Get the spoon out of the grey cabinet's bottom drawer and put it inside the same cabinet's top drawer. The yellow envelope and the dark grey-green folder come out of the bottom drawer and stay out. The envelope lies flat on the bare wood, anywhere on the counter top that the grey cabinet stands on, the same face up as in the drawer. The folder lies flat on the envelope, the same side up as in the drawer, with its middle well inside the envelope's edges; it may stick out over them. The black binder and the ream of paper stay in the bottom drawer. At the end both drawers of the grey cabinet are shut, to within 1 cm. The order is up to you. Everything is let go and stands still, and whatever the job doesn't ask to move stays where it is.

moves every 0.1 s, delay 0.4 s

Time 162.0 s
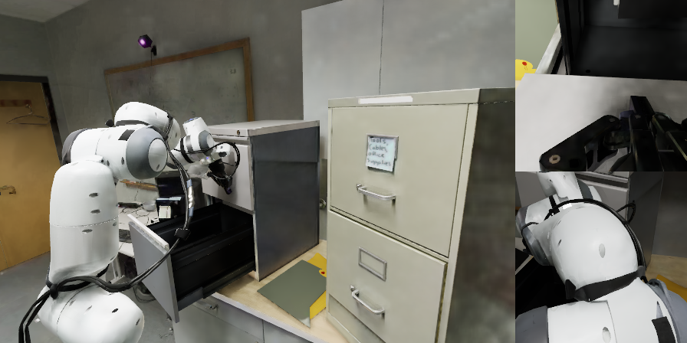C514 R464592529530592527432500573000e422522394

hold
R488499489500501501500
R477499479499501502500
R473500474498501502500
R464504464497501503500
R457508457497502504500
R452511452497502505500
R459511458497503505500
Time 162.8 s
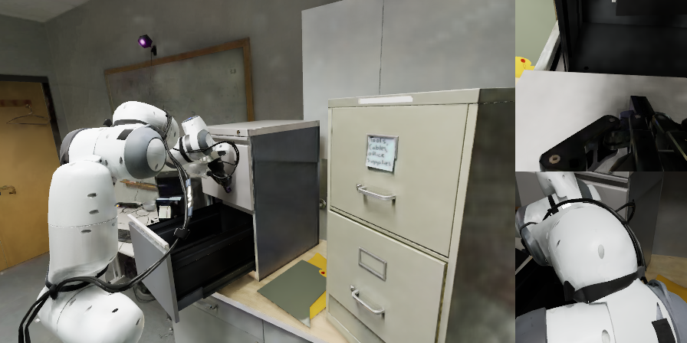C514 R463590529530591529431500573000e421521393

R459511457497503504500
R458512455497503504500
R454513452498503504500
R461513459498503504500
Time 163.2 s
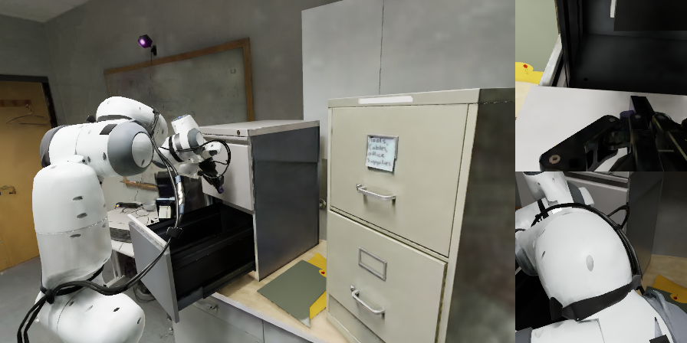C514 R455588522530591529430501572000e416518386

R460512457498503503500
R459512455498503503500
R456513453498503504500
R463513459498503504500
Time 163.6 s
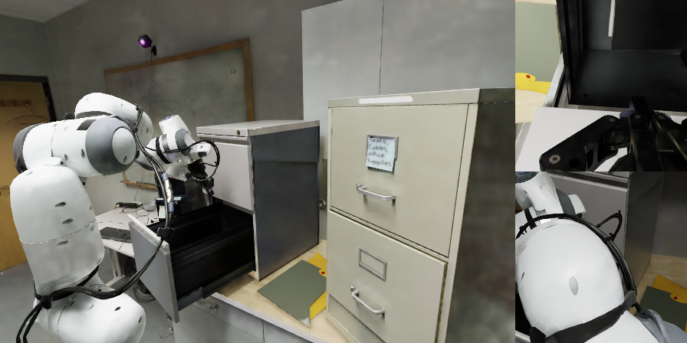C514 R446588514530591528430501572000e411516378

R463512457498504503500
R462513455498504503500
R457513452497504503500
R464513458497503503500
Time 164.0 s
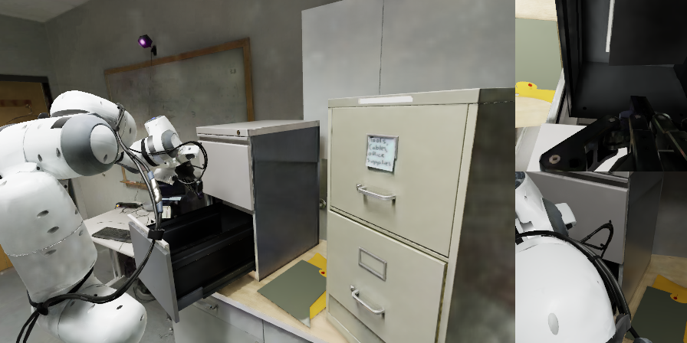C514 R436588506529591529430500571000e406515369

R464513456497504503500
R464513453496504503500
R460514449496504503500
R467513455496504502500
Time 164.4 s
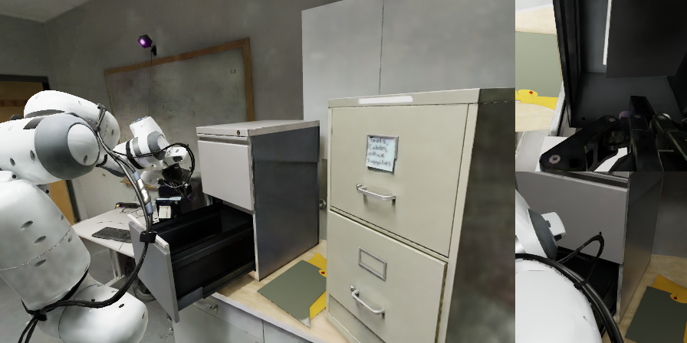C514 R427588499529591530430499571000e402515361

R467513454496504502500
R466513452496504502500
R462514449495505502500
R469514456495505502500
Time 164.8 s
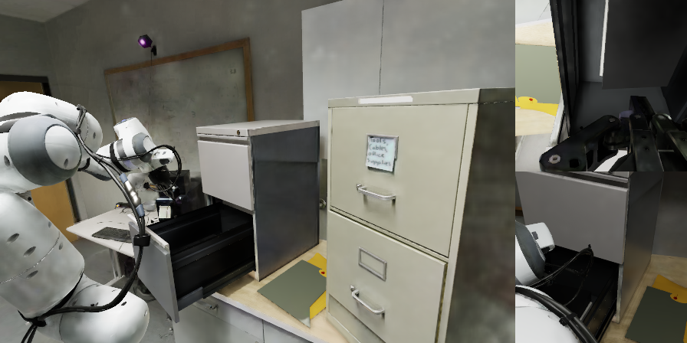C514 R418588491529591531429498571000e399516352

R468514455496504502500
R467514454496504502500
R464515450496504502500
R471514456496505502500
